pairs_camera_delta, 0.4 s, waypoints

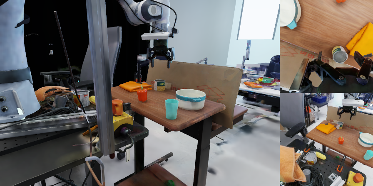R 109 -135 930, 2 96 30, -88 -12 46, 87. Camera 268, 0 -96 -28

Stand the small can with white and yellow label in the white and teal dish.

position x=+5 y=+3 z=+57 rotation rx=-1.0 ry=-2.2 rz=+0.8 grip=-1
